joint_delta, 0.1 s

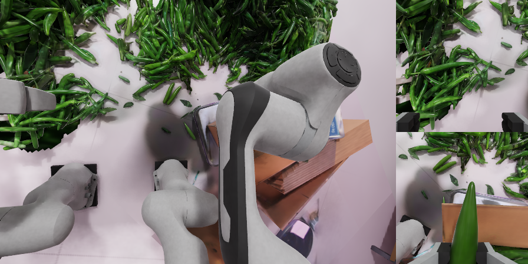R joints -8 -29 -12 -138 -12 101 0, 333 -378 390, -18 -4 -98, 49 -87 -5, 20. L joints -1 -38 0 -159 -1 120 45, 326 208 310, -2 -1 -100, -2 -100 1, 78. Camera 307 -121 826, -11 -28 -96, 4 -96 27

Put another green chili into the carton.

R484483430484454524347496
